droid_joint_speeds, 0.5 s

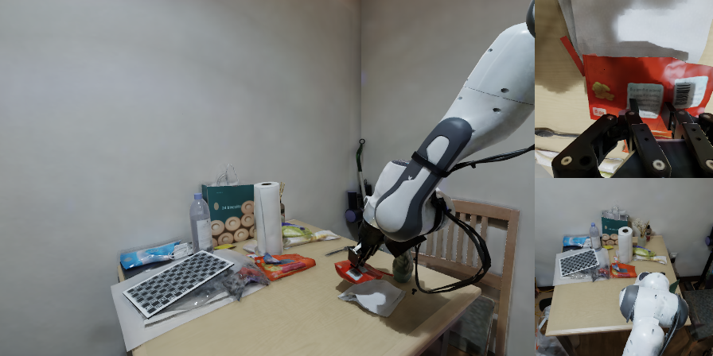R joints -37 29 20 -128 -14 178 -8, 617 -162 86, 40 -1 -92, -1 100 -2, 31. Camera 170 464 474, 81 -57 -15, -58 -81 -5

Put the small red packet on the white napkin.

[0.05, 0.05, -0.07, -0.02, 0.01, 0.08, -0.02, 1.00]
